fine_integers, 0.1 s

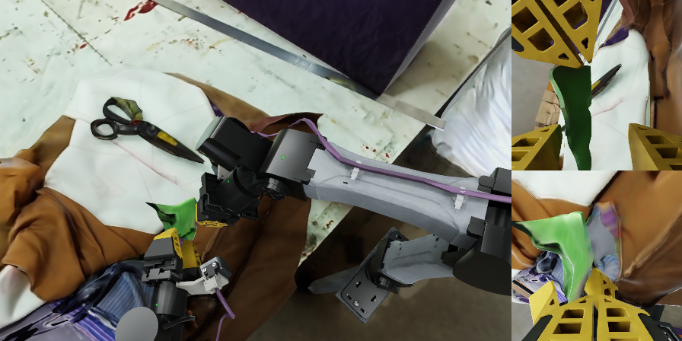R 313 -29 180, 23 61 -76, -61 -52 -60, 0. L 322 29 157, 66 -72 -23, -42 -10 -90, 45. Camera 152 3 759, 26 -26 -93, -71 -71 0
31315,-2882,18001,-22562,8974,137,5,32236,2876,15716,-12383,19479,-17915,4527

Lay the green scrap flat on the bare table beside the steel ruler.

31305,-2889,17989,-22565,8979,143,0,32840,2539,15995,-12361,19401,-17984,4524
